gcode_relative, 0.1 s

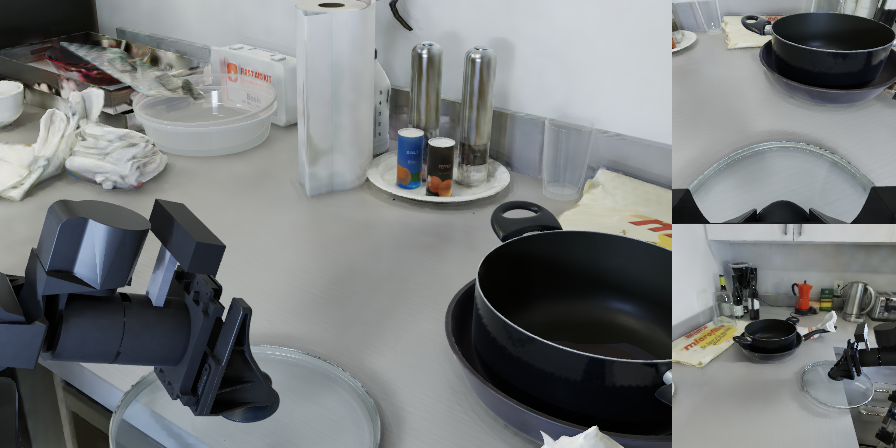R 325 58 62, 90 16 -40, 18 -98 0, 43. Camera 195 -514 504, 31 84 -44, 94 -35 0

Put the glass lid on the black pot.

G91 G1 X1.2 Y0.2 Z21.4 A0.0 B-0.2 C0.0 S0.0
